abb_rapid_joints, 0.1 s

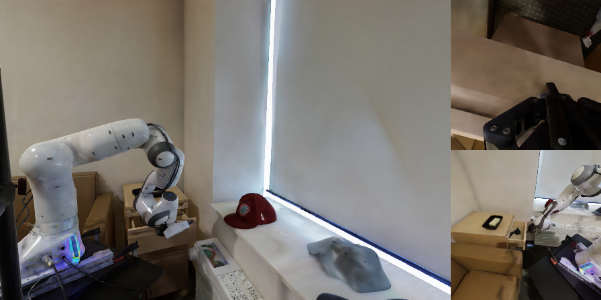R joints -39 72 28 -119 -17 195 -84, 557 40 -132, 35 38 -86, -89 42 -17, 0. Camera -369 -801 521, 88 45 -12, 46 -89 2
MoveAbsJ [-39.2,71.7,28.0,-119.0,-17.1,195.1,-84.0], vmax, fine, tool0;
g_MoveTo 0.1;

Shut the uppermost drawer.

MoveAbsJ [-33.3,74.6,28.8,-112.8,-14.2,195.6,-81.8], vmax, fine, tool0;
g_MoveTo 0.0;
